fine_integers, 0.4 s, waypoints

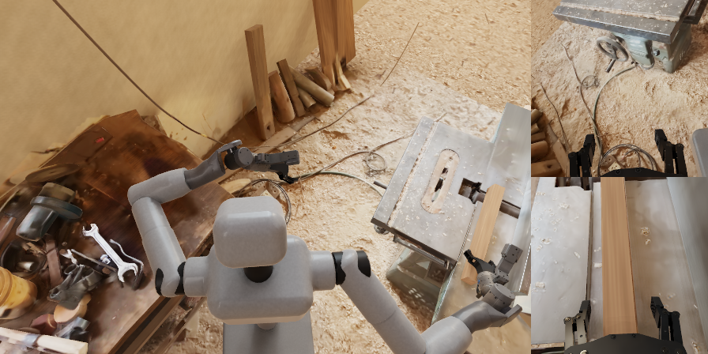R 80 -800 43, 64 -44 -63, -58 -82 -1, 72. L 394 -135 228, 19 -75 -63, -95 1 -30, 72. Camera -184 -20 1183, 50 -1 -87, -5 -100 -2
8026,-80023,4291,25106,-8074,11939,7152,39422,-13529,22768,16589,-19203,10777,7205

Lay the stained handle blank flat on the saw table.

18567,-87205,3247,25385,-8249,11678,7224,39428,-13538,22768,16584,-19209,10777,7240
